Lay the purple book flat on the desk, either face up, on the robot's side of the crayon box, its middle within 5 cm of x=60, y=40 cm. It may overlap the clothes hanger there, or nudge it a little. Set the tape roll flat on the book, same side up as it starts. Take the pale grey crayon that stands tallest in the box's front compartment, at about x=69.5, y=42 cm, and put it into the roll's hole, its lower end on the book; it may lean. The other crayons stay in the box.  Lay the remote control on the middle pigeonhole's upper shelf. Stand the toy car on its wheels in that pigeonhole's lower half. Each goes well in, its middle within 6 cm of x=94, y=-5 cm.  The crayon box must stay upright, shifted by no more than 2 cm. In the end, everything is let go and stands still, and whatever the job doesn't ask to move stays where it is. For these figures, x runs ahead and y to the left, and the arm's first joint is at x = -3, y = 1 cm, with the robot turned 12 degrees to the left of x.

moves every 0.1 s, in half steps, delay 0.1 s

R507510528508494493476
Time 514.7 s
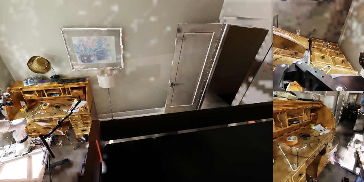C532 R100760554497600499408497462084e173702459

R513522555516490488476
R518532580522486483478
R521540592527482480487
R524542597528482477500
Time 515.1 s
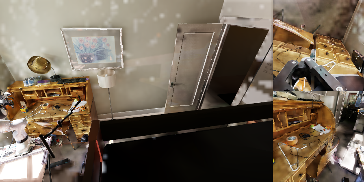C532 R101763563502600507409505458060e171701461

R525540596528480477500
R528538597528480477500
R528536597528480477500
R527536595528480477500
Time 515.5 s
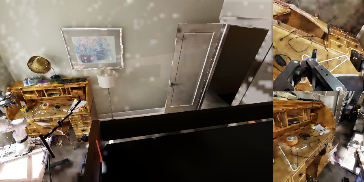C532 R104769577512597522415521452060e167698465

R527536595528480477500
R525536596528480477500
R526536593526480478500
R526536593526480478500
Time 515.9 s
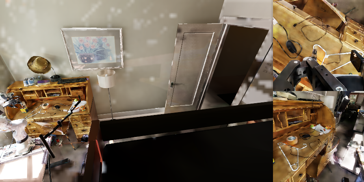C532 R107775591519591536422537449060e162696468

R525536596528480477500
R524534594528482477500
R523536593527482480500
R521536592527484480500
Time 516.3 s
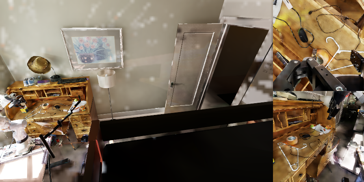C532 R111780605525583551433552448060e155693474

R521536592528484481500
R518538591528486481500
R518538591527486482500
R515538590527486482500
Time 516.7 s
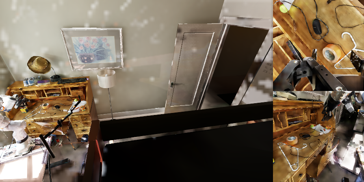C532 R115785618529571564444567451060e147691482

R513534594525484483500
R509532599526484485500
R506532603525484488500
R503532605525484488500
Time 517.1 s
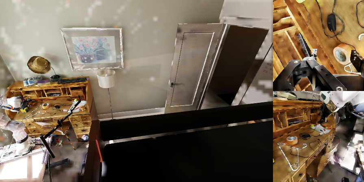C532 R119790630530558576457579457060e142690495

R504532606525484488500
R505532608527484487500
R503532609527484487500
R503534609527484487500
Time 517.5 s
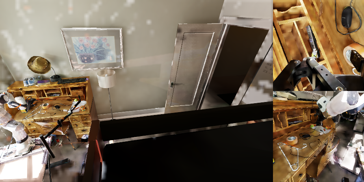C532 R122795644528544585469588464060e145691512

R504534606527484487500
R505536605527484487500
R508536606529484486500
R510538605527484487500
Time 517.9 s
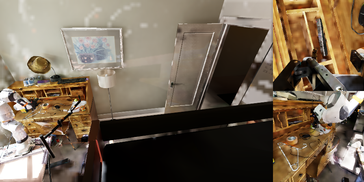C532 R124800657524529593481595475060e150695529

R513538606527484487500
R514540605527484487500
R513538603527484487500
R511540602525486488500
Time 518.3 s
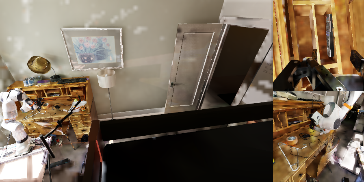C532 R127805671517515597492599486060e156703545

R506540603524488489500
R504536599520488491500
R501536598517490493500e491574577
R503536597513494495500e481568567
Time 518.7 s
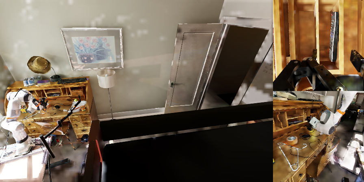C532 R130811684512505599498600495060e159712557

R499530591510496497500
R493518568509496499500
R493516560507496500500
R498516552e470532524
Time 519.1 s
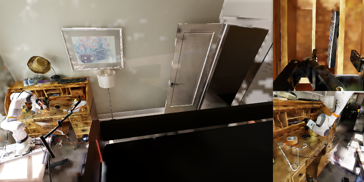C532 R130816694512501599500600499060e157720564

R500514548e464528521
R497512543
R493508536
R496508533
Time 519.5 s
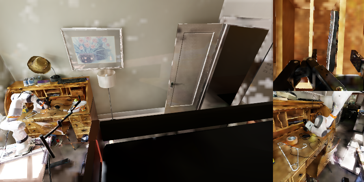C532 R130818700511499599501600501060e153724567

R498510529e467514507
R500510528e463512508
R497508527
R495504524
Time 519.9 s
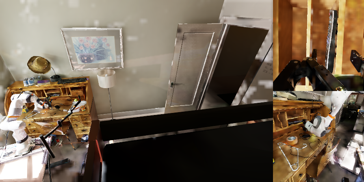C532 R131819703510499599501600501060e151726569

R498504517
R504504511e481504499
R505502509e483500498
R503500505
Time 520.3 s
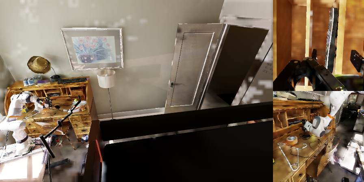C532 R131820704510499600502600501060e149727569

R500500504
R500498504
hold
hold
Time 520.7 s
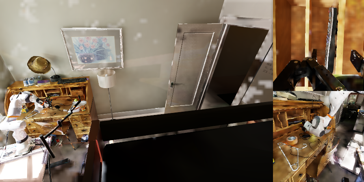C532 R130820705510500599500600501060e147727569

hold
hold
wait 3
R499510522497500499500
R497522543496500500500
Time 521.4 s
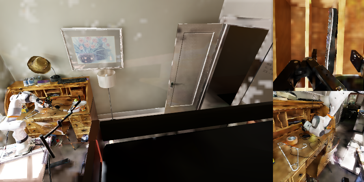C532 R130820705510500599499600500060e147728570

R499528565495500499500
R499532579495500499500e475568533
R500530588e469576534
R495524591
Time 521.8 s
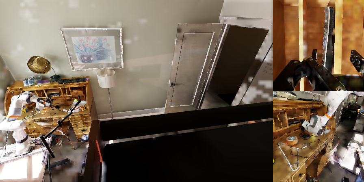C532 R131823714510504599499600496060e146734572

R489518594
R494516594
R501518590e481600532
R505518585e479602528
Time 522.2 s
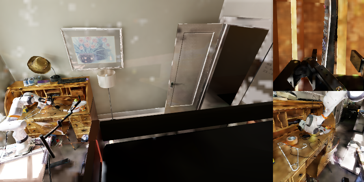C532 R130824725510504599498600496060e143743576

R501522569
R493526552
R498530536
R505532525
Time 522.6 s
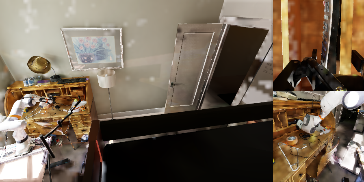C532 R129826733509504599498600496060e140753579

R509526516e481546504
R510520513e478534501
R506516503499504498500
R506516494499508498500
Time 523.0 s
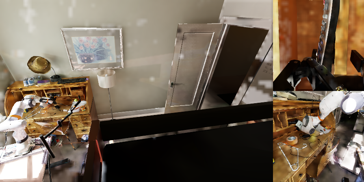C532 R129827734510503599499600497060e138757579

R513518483499516498500
R517518474498522497500
R522518466499526494500
R524516458498528492500
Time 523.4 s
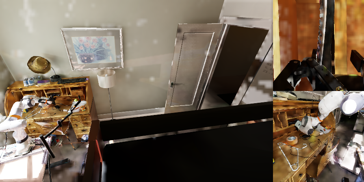C532 R129827733518503598495600497060e135757578

R526514457498524492500e477472488
R526514457495520491500e480470489
R526506462495514491500
R526498469495510491500
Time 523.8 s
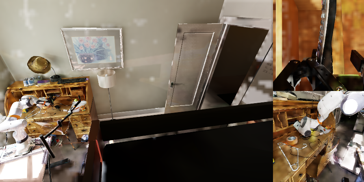C532 R129827731527503596495600499060e132756577

R527486471495506491500
R529476470495506491500
R530472460498504492500
R530474448498502492500
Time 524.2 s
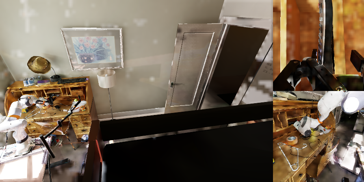C532 R130825729528503596496600498060e131752576

R531480434499500491500
R529484423502498492500
R529486419503496494500
R527486422502496496500
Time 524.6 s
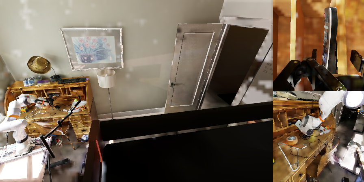C532 R133824723528503596498600498060e131746574

R522486430502496496500
R516484444
R513486451502496496500
R512486456502496496500
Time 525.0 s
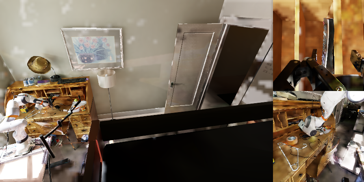C532 R135823717527503596498600498060e130740572

R513488458504496495500
R514488460504496495500
R512488461504496495500
R509488460504496495500
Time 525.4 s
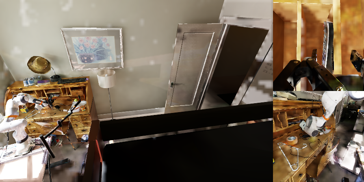C532 R136823714527502596498600499060e129737570

R506486466502496496500
R505486472502496496500
R503486477502496496500
R505488481502496496500
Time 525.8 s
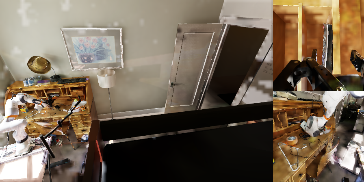C532 R137823712527502596498600499060e129735569

R503490482502496496500
R503490482502496496500
R504492484
R502494487
